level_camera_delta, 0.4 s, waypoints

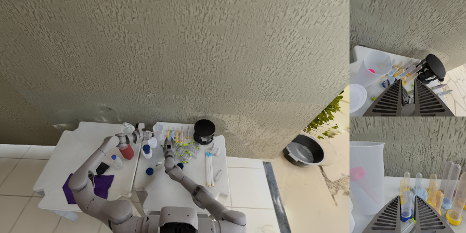R -69 1258 802, -4 34 94, 100 0 4, 31. L -140 1074 739, 64 56 52, 75 -59 -29, 26. Camera 1317, -1 76 65, 100 2 0

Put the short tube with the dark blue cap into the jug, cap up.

R501500501500500499483 L500500500500500500522
